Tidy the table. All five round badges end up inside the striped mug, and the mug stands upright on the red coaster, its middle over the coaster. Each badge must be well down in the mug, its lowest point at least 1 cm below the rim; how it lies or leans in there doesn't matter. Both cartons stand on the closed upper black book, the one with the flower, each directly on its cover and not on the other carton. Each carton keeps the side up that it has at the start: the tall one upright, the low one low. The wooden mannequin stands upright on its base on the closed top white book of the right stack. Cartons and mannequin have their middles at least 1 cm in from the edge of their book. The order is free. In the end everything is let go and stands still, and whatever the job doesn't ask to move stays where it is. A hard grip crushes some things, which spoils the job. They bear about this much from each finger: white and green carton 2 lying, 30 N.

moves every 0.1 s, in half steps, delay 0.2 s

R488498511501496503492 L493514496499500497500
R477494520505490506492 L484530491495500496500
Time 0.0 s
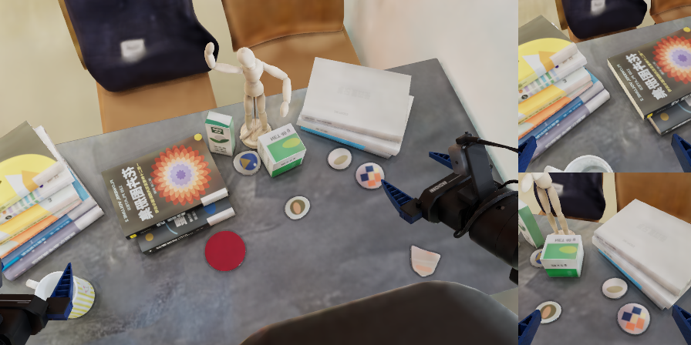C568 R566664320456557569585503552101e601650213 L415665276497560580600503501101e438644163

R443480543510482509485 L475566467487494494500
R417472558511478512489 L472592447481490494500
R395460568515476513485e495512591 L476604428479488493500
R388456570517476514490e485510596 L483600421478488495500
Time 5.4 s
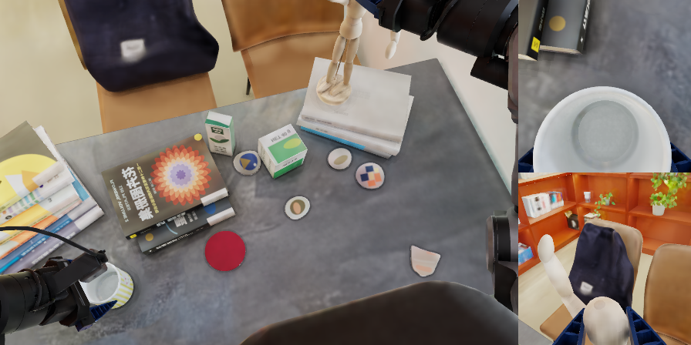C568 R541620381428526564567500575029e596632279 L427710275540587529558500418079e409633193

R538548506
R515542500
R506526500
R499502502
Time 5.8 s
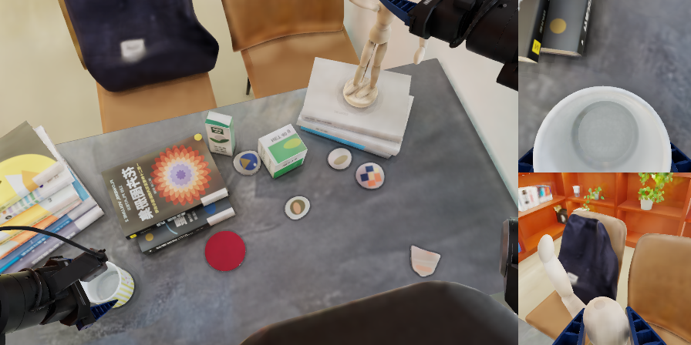C568 R553626383431528567569498572029e600632277 L428710275541587529558500419079e409633193

hold
R496500499500502500529
R496498499500500500529
R496498499500500500521
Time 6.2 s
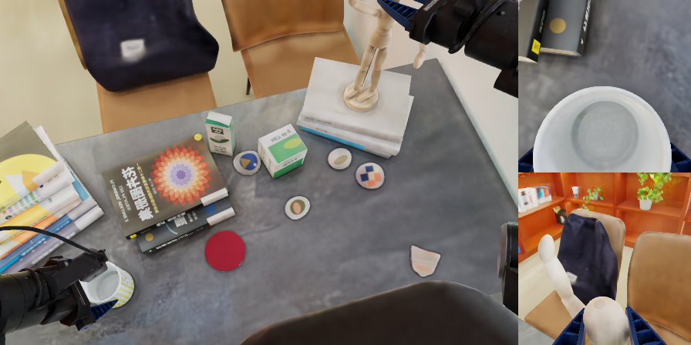C568 R554629384431527567570499572033e599633275 L428710275541587529558500418079e409633194

R498496499
R497496501
hold
hold
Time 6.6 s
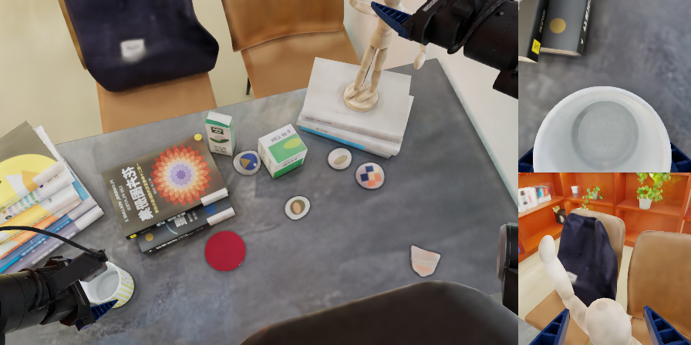C568 R553630383431527567570499572057e600634275 L428710275541587529558500419079e408632193

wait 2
R510494488 L502480501
R522490475 L504462501
R533492456497500497500 L522452511
R534496444494500492500 L538452518
R513522431490498484500 L578466533
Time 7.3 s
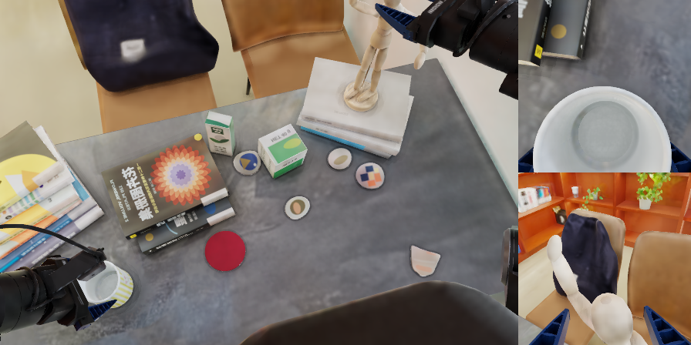C568 R555628380431528567570500572057e601634273 L429706275541587528558499419079e408631194

R493548422485498481500 L608480544
R472578416480496477500 L635488550
R462594415481496475500 L639490551e527532573
R457604415481496475507 L641488552e533530582
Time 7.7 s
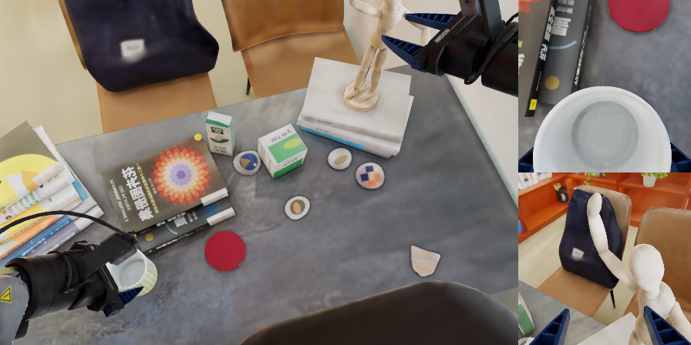C568 R557632368433538564569499572057e607636266 L442701280540587528559499419079e408632197

R455608415478496476507e519510458 L641486552
R458608418479496479508e520504462 L624496545
R462612419482494478500 L610504538
R464614420481496480505 L571530522
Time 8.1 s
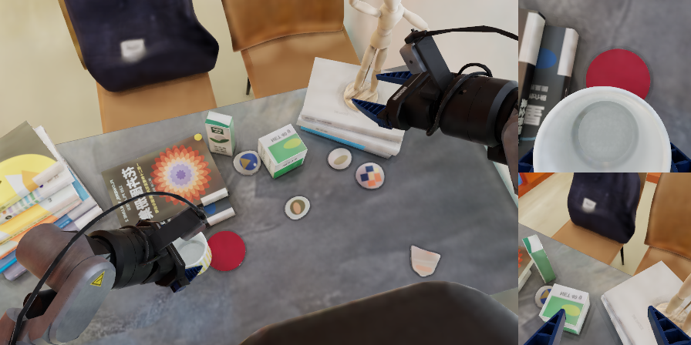C568 R547654350441559555568498574064e609640257 L472700291540587529559499419079e416640213

R462614421481496481500 L544546514e525512520
R461616423480496483505 L517544505e508504509
R463616424482496484500e489516480 L508528502
R464616426482498484505e487514481 L505510504502500501522
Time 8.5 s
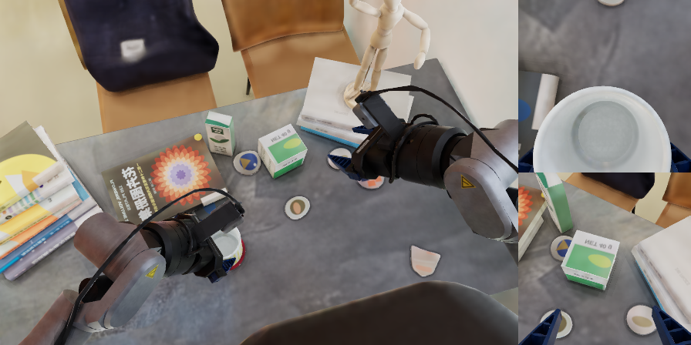C568 R540677335450573546566498575071e608644251 L484707295541587528558499419079e424645221

R468620427483496482500 L506500502500500500522
R466616439484498485500 L504498501500500500516
R467612450485500487500
R473580473492498493500
